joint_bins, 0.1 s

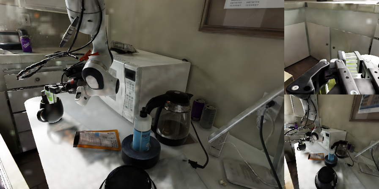R joints -23 35 33 -130 53 104 28, 327 306 173, -54 83 -15, 84 54 -3, 24. Camera 68 -510 473, 70 60 -38, 67 -73 8

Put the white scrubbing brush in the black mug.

129 130 127 129 127 128 127 0
